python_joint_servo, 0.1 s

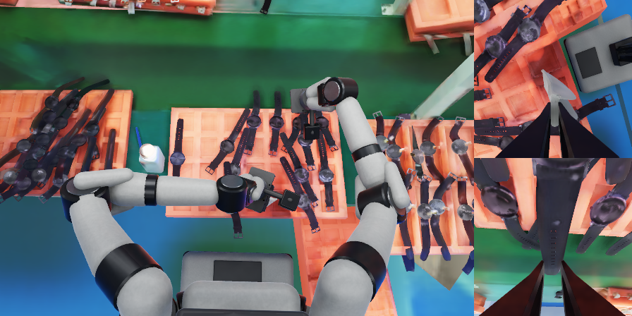R joints -43 25 -30 -73 -102 -67 -34, 579 -168 104, 34 4 -94, -12 99 0, 19. L joints -57 34 -81 -132 3 62 -45, 283 -53 139, 0 -27 -96, -94 33 -9, 8. Camera 53 15 1171, 31 1 -95, 4 -100 1
right.servo_j([-0.744, 0.442, -0.516, -1.277, -1.775, -1.171, -0.597])
right.gripper.move(0.019)
left.servo_j([-0.999, 0.592, -1.415, -2.305, 0.044, 1.079, -0.786])
left.gripper.move(0.008)

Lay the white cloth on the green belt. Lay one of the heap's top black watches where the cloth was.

right.servo_j([-0.743, 0.447, -0.516, -1.281, -1.768, -1.172, -0.607])
right.gripper.move(0.011)
left.servo_j([-0.999, 0.592, -1.414, -2.305, 0.046, 1.081, -0.788])
left.gripper.move(0.001)
